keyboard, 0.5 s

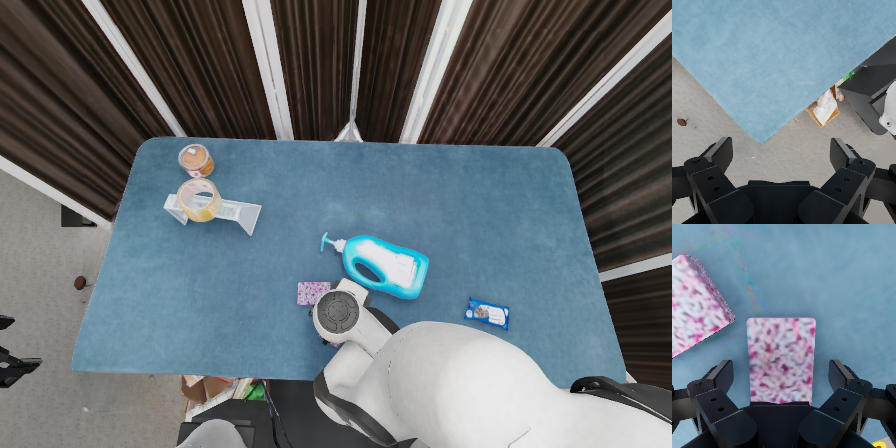R 9 857 51, 0 100 -1, 87 -1 -49, 85. L -506 554 6, 1 100 0, 73 0 -69, 85. Camera 870, 1 93 36, 100 -1 0

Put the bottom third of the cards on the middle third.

R> r1
